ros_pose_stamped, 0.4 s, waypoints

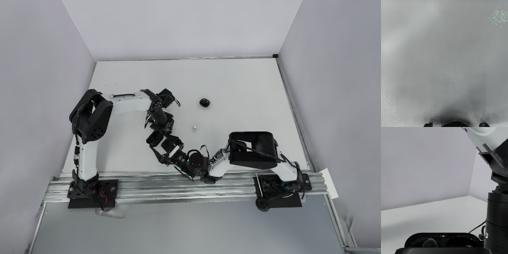R 143 114 168, 63 76 15, 75 -65 13, 68. L 266 100 17, -11 -21 -97, 82 -57 3, 38. Camera -197 -12 876, 49 0 -87, -3 -100 -2
right_pose: {position: {x: 0.1428, y: 0.1144, z: 0.1682}, orientation: {x: -0.571, y: -0.313, z: -0.707, w: 0.277}}
right_gripper: {position: 0.0682}
left_pose: {position: {x: 0.2665, y: 0.0998, z: 0.0168}, orientation: {x: 0.880, y: 0.460, z: -0.099, w: 0.067}}
left_gripper: {position: 0.0376}

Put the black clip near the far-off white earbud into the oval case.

right_gripper: {position: 0.0573}
left_pose: {position: {x: 0.2667, y: 0.1001, z: 0.0197}, orientation: {x: 0.881, y: 0.457, z: -0.099, w: 0.067}}
left_gripper: {position: 0.0204}
